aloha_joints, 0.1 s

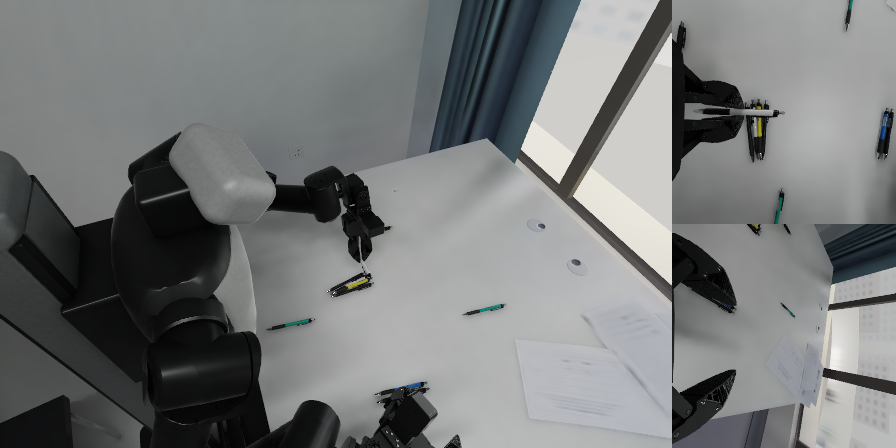R joints 19 -7 -29 -154 18 69 60, 374 -341 231, 79 21 -58, 27 -96 2, 92. L joints -27 31 -37 -107 -46 46 -97, 429 155 98, 0 -24 -97, -100 -2 1, 9. Camera 107 -495 1070, 23 62 -75, 93 -37 -2
[-0.480, 0.544, -0.650, -1.860, -0.811, 0.800, -1.699, 0.09, 0.336, -0.127, -0.502, -2.685, 0.319, 1.208, 1.053, 1.00]

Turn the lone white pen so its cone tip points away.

[-0.575, 0.581, -0.778, -1.852, -0.686, 0.727, -1.652, 0.00, 0.336, -0.127, -0.502, -2.685, 0.319, 1.208, 1.053, 1.00]
